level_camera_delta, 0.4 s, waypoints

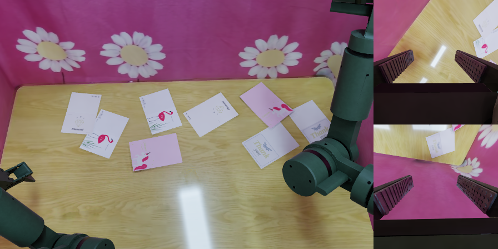R 426 661 434, 32 94 14, -21 -7 98, 85. L -415 830 245, -2 97 26, 74 -16 66, 85. Camera 929, 0 89 46, 100 0 0

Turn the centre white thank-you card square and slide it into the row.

R443596543509461472500
